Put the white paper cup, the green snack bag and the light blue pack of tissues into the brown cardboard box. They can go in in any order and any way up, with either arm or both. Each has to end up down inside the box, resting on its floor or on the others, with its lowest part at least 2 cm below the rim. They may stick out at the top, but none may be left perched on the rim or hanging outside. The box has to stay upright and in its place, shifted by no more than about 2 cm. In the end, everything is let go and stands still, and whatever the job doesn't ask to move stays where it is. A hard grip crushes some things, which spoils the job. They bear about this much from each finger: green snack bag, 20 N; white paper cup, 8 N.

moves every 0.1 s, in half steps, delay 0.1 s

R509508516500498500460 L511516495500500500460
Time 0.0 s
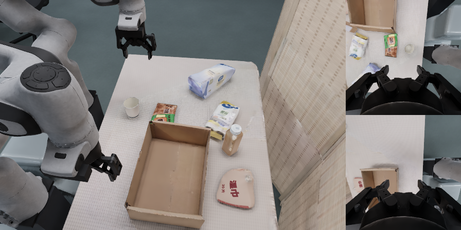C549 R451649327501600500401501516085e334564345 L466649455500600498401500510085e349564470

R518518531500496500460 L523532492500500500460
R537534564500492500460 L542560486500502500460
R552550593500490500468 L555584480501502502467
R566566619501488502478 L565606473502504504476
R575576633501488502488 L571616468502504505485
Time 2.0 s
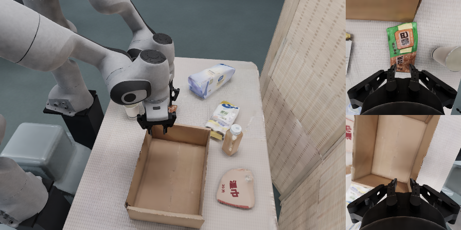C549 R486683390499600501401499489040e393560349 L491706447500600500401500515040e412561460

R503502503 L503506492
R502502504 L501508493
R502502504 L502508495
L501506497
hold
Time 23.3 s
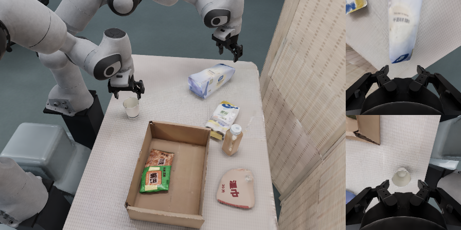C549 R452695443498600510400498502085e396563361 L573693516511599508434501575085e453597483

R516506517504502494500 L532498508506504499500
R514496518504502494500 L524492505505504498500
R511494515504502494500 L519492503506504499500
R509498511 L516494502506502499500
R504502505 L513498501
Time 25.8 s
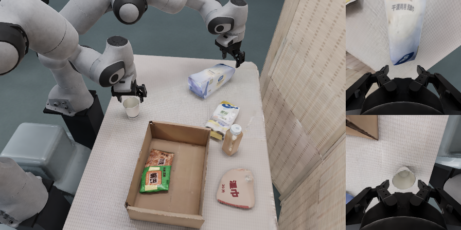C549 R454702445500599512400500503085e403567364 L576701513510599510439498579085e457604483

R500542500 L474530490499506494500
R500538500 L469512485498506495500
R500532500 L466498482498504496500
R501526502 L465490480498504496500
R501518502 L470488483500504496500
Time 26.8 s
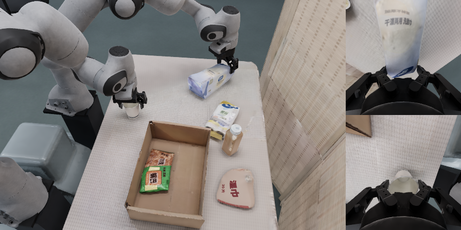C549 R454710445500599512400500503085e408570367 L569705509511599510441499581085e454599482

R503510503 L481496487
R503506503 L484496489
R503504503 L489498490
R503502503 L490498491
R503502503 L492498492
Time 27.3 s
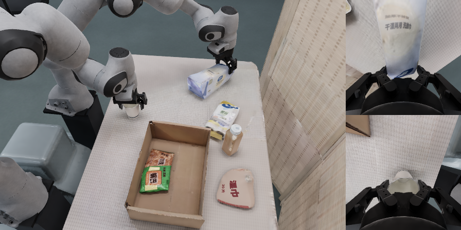C549 R454711445500599512400500503085e408571367 L568705509511599510441499581085e453597481

L492498492
L493498494
L494500496
L497500497
hold
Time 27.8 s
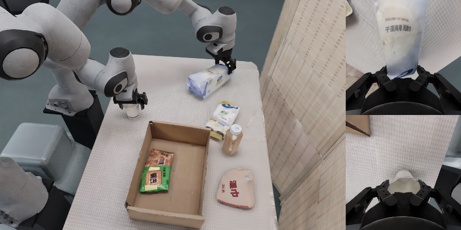C549 R454712445500599512400500503085e409571367 L566705507513599510441500581085e452595481

hold
L503502503
L503502503
L503502503
L503502503
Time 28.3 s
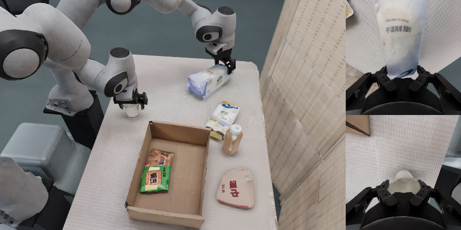C549 R454712445500599512400500503085e409571367 L566705508513599509441500581085e452594481

L503502503
L503502503
L503502503
L503502503
L503502503
L503502501
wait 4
R500500500500500500481 L503502501500502500465
R500500500500500500481 L503502501500502500465
R500500500500500500484 L503502501500500500468
R500500500500500500494 L498506501499500503475
R499500498 L498506501499500503475
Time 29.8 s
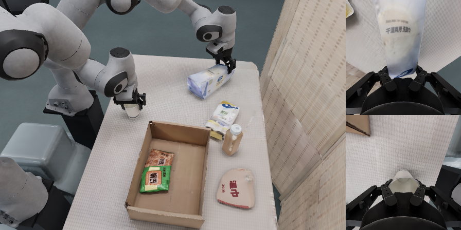C549 R454712445500599512400500503066e409571367 L567704508513599509441500581075e452594482

R499500498 L498506501499500503475
R499500498 L498506501
R499500498 L498506501
L498506501
L498506501
L498504501
R499482498 L498486501
R499466498 L498468501
R500440491 L498438501
R502418484 L497410499
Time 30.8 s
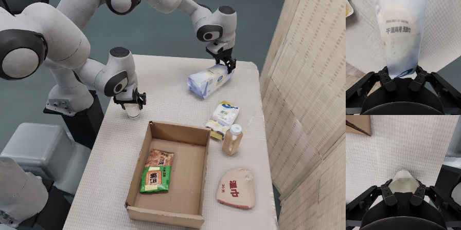C549 R455710446501599513400501504066e406570366 L567704508513599509441500581074e452594481

R502384464 L498368496
R501360449 L495334494
R496388451 L491358491
R493384444 L486354489
R488384444495496502500 L484358488
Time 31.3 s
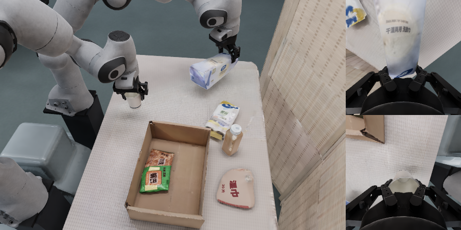C549 R458690442502599513400501505066e395563360 L569684510513599511440499580074e448589481

R487396447497496503500 L485374485
R488406453 L486386484
R485438467 L486418484
R481468476497496503500 L486446484
R479490483498496505500 L488468483494504501490
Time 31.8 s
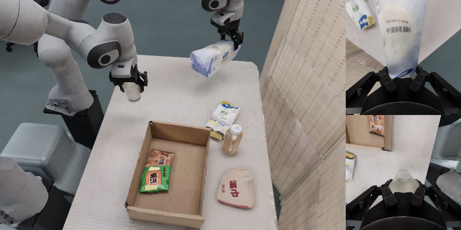C549 R459674436503599512400503505066e383558355 L568669510512599512440498580074e445584480

R479500487499496507500 L488476483494502501490
R481502491499496507500 L490478487
R483500492501496506500 L491480491
R489498494 L491486495
R491496495 L493494499
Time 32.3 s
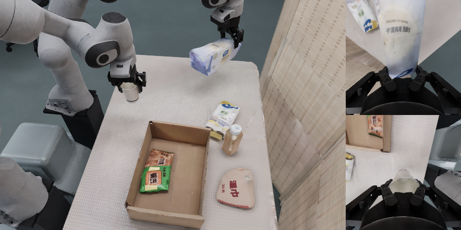C549 R458675435500599512400500504066e382558355 L567665508512599509441500581074e444583479

R494496496 L493502499
R497496497 L496506500
L497508499
L500504500
hold
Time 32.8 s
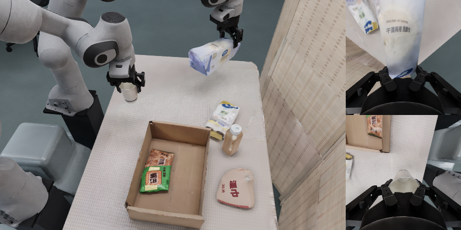C549 R457674435500599512400500503066e380558355 L566666508512599508441500581074e443582479

L503498501
L503498501
L503498501
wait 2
L503502501
L503502501
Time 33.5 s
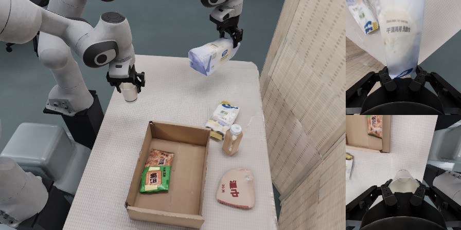C549 R457674435500599512400500503066e380558355 L566665508512599509441500581074e443582479

hold
hold
hold
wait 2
R506500480
R514500459500502500500
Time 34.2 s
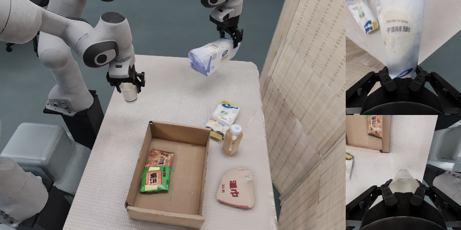C549 R457674435500599512400500503066e380558354 L567666508512599509441500581074e443582479

R521500429
R525498408499504498500
R523496400
R520494397
R518492398498504496500
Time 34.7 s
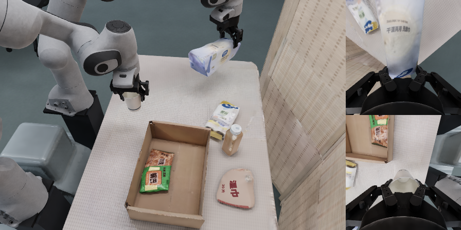C549 R462675421499599512400499505066e378557352 L567666508512599509441500581074e443582479

R516492399
R511492425
R511492425
R512492423499502498500
R513492411
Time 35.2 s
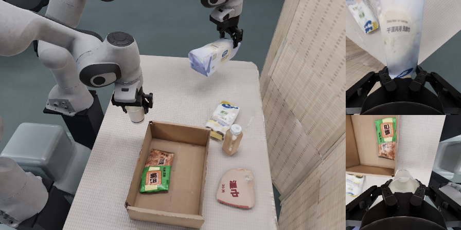C549 R466675405501599512400500507066e374556350 L567666508512599509441500581074e443582479

R510494428
R510494423498502501500
R509494422
R514494413498502501500
R510494430
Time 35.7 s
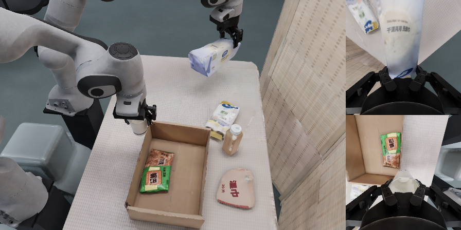C549 R470675391501599512400500509066e372556348 L567666508512599509441500581074e443582479

R511494425
R512494423500502500500
R513494411
R510494428
R511494425497502499500
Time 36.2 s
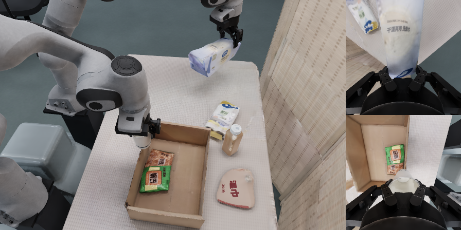C549 R474675376501599513401499511066e372556346 L567666508512599509441500581074e443582479

R512494423
R514494413
R510496428
R512496423496500500500
R514496419496502502500
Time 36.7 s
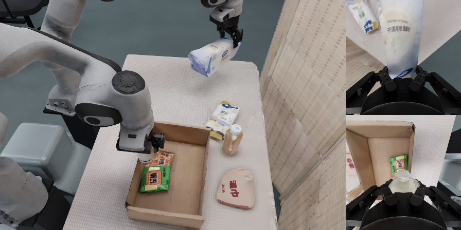C549 R478675363502599513401500513066e373556344 L567666508512599509441500581074e443582479

R518496409
R517496425
R521496423
R526498421495500502500
R531500412
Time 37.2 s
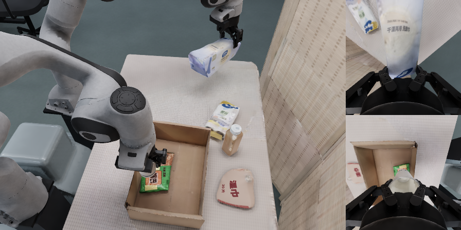C549 R480674349503599513401501515066e374556342 L567666508512599509441500581074e443582479

R531520412
R531540416495502504500
R522568442
R520590465
R519602483
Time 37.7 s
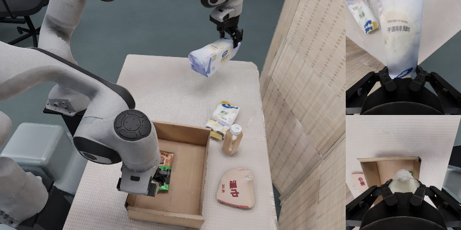C549 R482680337501599513402499518066e381557340 L567666508512599509441500581074e443582479

R516608493 L495500485
R514610496 L489500470500496500490
R511604500 L483500457500494500490
R510588502 L472498436502490499490
R511572504 L461498421502488499490
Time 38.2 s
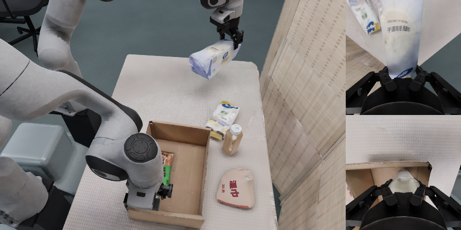C549 R483698335500599512402498517066e394560338 L566666503512599508439501579074e442581477

R511558506 L453496414503486501490
R513538505 L457496438503490501490
R511530506 L456496441504490500490
R513526505 L456498441504488498490
R513526505 L451500430504486498490
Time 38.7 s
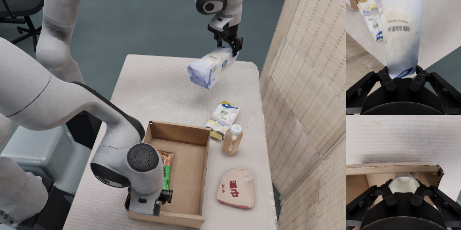C549 R483706335500599512402498517066e401562338 L561666488511599509433501574074e438576472

R513522505 L460500444503490501490
R511524506 L457498438503490501490
R511524506 L458496435504488498490
R513526505 L454496426504486498490
R512522503 L461496443504490498490
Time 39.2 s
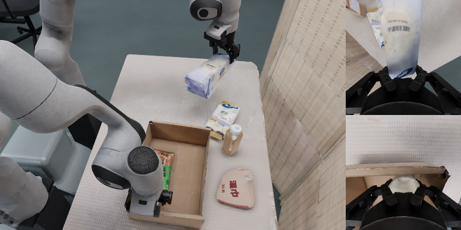C549 R483709335500599512402498517066e403563337 L555666475510599510427501568074e433572468

R512518503 L461496436502490499490
R512512503 L460498435502490499490
R513510505 L456498425502488499490
R513508505 L465498441504490498490
R513508505500500496516 L463498436504490498490
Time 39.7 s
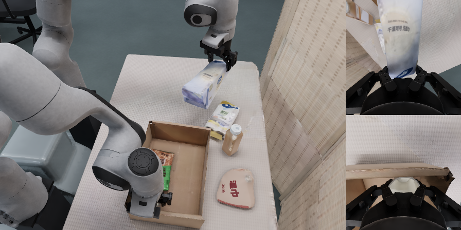C549 R483710335500599511401498517066e404564337 L549666461509599511422500563074e429569464

R511506504498500496516 L461496432504488498490
R508506503499500498513 L459498422502488499490
R505502502 L466496438502490499490
R504488500 L463496436502490499490
R503472497 L460496435502488499490
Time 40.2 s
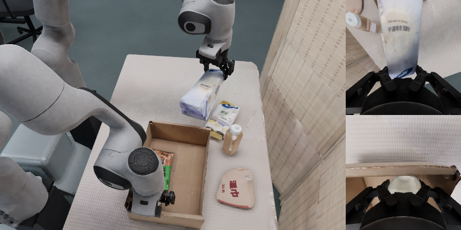C549 R484711336502599511401500517082e405564338 L544666448509599511418501557074e426567460

R499458498 L456496425503488501490
R495460498 L463496442504492500490
R488448499 L462496438504490500490
R484438498 L458496435503488503490
R483428497 L454494426503486503490
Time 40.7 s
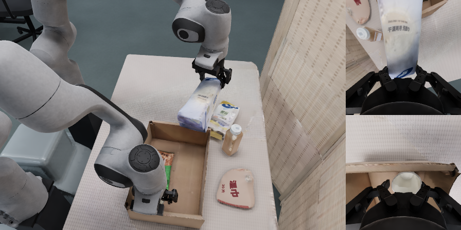C549 R487706336504599512401502516082e402563338 L539666434509599512414502550074e424566457

R481438496 L460494444503490503490
R481428496 L461494441503490503490
R478418495498502505500 L457494438505488502490
R478406495498502505500 L453494429505486502490
R480420494498502505500 L460494445505490502490
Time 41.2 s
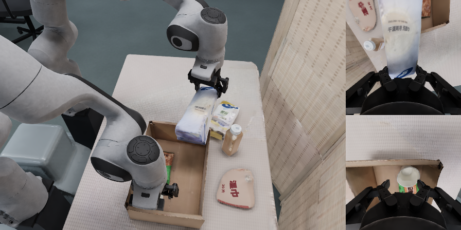C549 R487695337504599513401502516082e394560339 L533666420508599512410502543074e422566454

R469416490496502506500 L461492441503490503490
R459414487496502506500 L460492439503488503490
R453406484496502506500 L458492429503486503490
R456422485496502506500 L464492444505490502490
R437430477495504504500 L466492438505490502490
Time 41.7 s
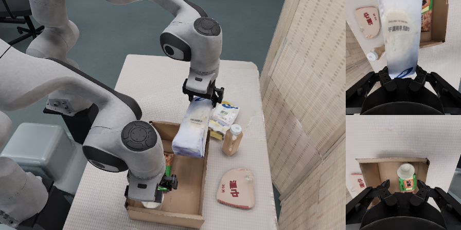C549 R485681336504599513401502515082e383557340 L526667407507599512407502536074e421566451

R420438472495504504500 L467490436505488502490
R401442465496504506500 L465490426503486503490
R410454470495504504500 L476490441503490503490
R402456467495502504500 L478494440503490503490
R393460466495500504500 L482498440503490503490
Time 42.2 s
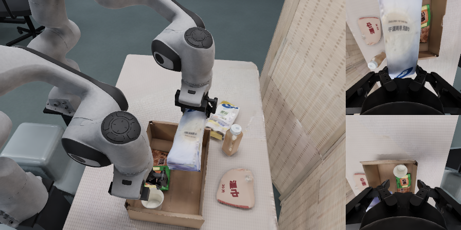C549 R477672333504599513401501517082e370556341 L520666395506599513405502530074e420566448

R383458462495500504500 L482502434503488503490
R403468469495500504500 L488504448503492503490
R398464469 L496526462504494505490
R394464468 L503546477504496505490
R393466466 L506558484506498504490
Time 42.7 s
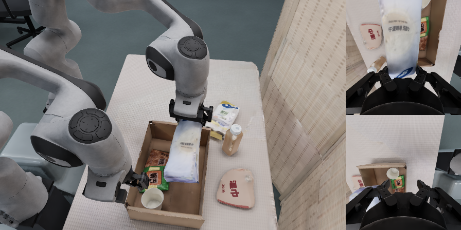C549 R464667329502599513401500517082e355557342 L515668387504599513403501524074e421567445

R401468470 L510576487
R412472474 L511588486
R423478479 L513588485
R440488483 L511594491
R452494486 L510594493
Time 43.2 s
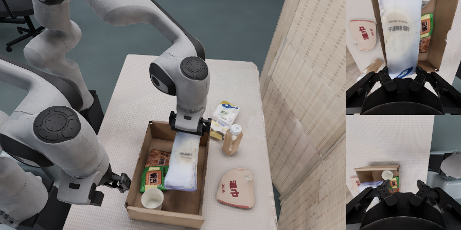C549 R454662326503599513401501517082e343560345 L516682386502599515403499524074e426571442

R461500487 L508588494
R466502487495500504500 L508560494
R468502486495500504500 L506550495
R468500486495500504500 L508542494
R473498488 L508540494
